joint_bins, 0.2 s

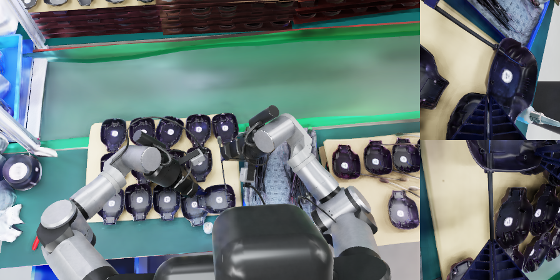R joints -45 -22 27 -78 -58 80 121, 415 -12 81, -3 47 -88, -5 88 48, 3. L joints -49 49 -58 -82 105 61 122, 313 60 73, -20 -65 -73, -78 -35 52, 5. Camera 59 56 1223, 35 -2 -94, -8 -100 0

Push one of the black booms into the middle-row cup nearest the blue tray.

131 127 128 122 129 129 131 0 128 128 128 128 128 128 128 0
